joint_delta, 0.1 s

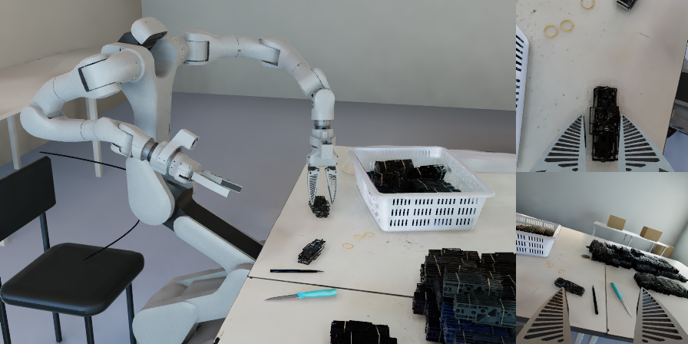R joints -155 6 5 -168 -19 -23 17, 369 -254 212, 94 1 -34, 11 -95 29, 119. L joints -2 51 100 -101 -52 61 -33, 521 167 41, 8 -19 -98, -92 -40 0, 58. Camera 959 -1668 824, -32 88 -34, 94 34 0

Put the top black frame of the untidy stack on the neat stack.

R500500500500500500500499 L499500499499500496500500
